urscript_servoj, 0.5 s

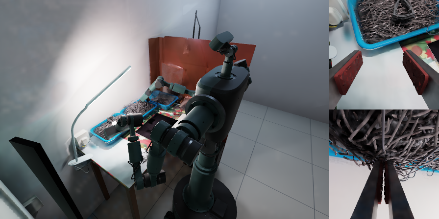R joints 151 -119 81 43 -8 -67 6, 667 -107 124, 59 27 -76, -38 92 3, 1. L joints -100 -90 125 -128 6 97 -16, 499 283 147, 61 -19 -77, -29 -96 0, 46. Camera -176 701 826, 48 -67 -56, -81 -59 0
servoj([2.6346, -2.0811, 1.4172, 0.7540, -0.1465, -1.1757, 0.1108]) # right
rq_move(252) # right
servoj([-1.7459, -1.5632, 2.1774, -2.2279, 0.1051, 1.6979, -0.2868]) # left
rq_move(119) # left

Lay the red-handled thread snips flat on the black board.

servoj([2.6304, -2.0808, 1.4171, 0.7475, -0.1478, -1.1653, 0.1108]) # right
rq_move(209) # right
rq_move(121) # left
